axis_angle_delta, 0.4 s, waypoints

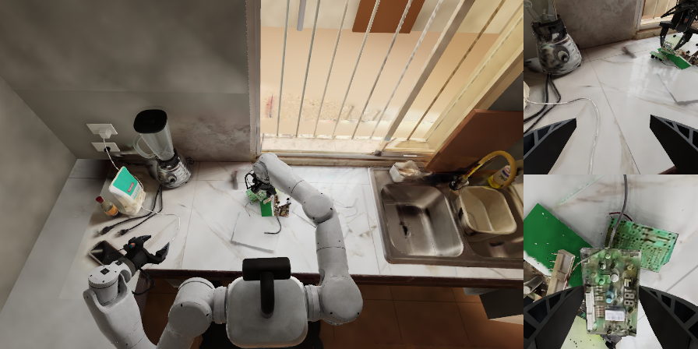R 560 -17 51, 7 4 -100, 72 69 8, 54. L 255 407 203, 74 -32 -59, -39 -92 0, 90. Camera -120 23 1229, 55 -2 -83, -3 -100 1

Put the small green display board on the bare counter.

right position: -4.2 -1.9 6.3; rotation: -0.06 0.11 0.99 5.7; gripper: 2.4
